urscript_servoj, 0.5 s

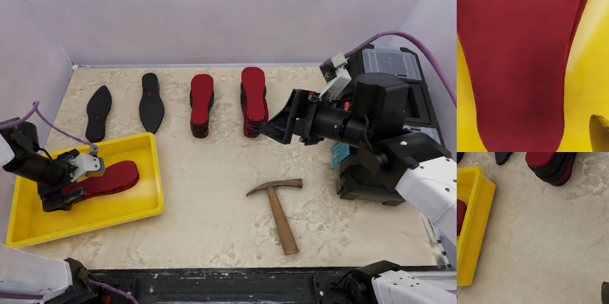R joints 15 69 53 -12 -30 23, 316 -119 239, 60 68 -42, 41 -71 -57, 90. L joints 25 93 55 -51 10 92, 244 424 38, 7 -15 -99, -92 -39 -1, 80. Camera 0 -7 694, 49 -1 -87, -1 -100 0
servoj([0.2635, 1.1993, 0.9250, -0.2136, -0.5273, 0.4071]) # right
rq_move(2) # right
servoj([0.4338, 1.6277, 0.9608, -0.8867, 0.1725, 1.5972]) # left
rq_move(30) # left

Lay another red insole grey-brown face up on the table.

servoj([0.2618, 1.2164, 0.8944, -0.1801, -0.5445, 0.4177]) # right
rq_move(0) # right
rq_move(29) # left
